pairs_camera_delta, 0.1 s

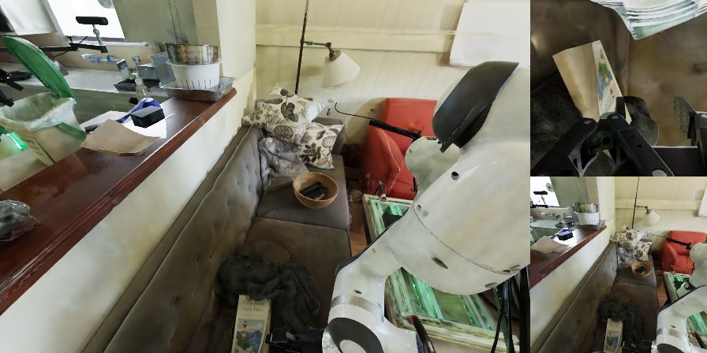R 28 449 565, -72 39 58, -64 -70 -32, 48. Camera 980, 1 -79 -62

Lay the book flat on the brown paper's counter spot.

position x=-3 y=+4 z=+3 rotation rx=+1.0 ry=+0.0 rz=+0.1 grip=+1
